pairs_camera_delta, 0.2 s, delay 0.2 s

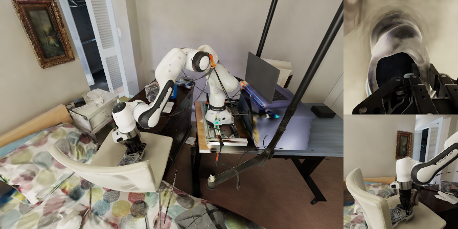R -195 225 979, 13 75 64, 95 9 -30, 15. Camera 902, 0 -79 -62

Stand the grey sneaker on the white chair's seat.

position x=+0 y=+0 z=-1 rotation rx=-0.2 ry=+0.1 rz=+0.2 grip=-14
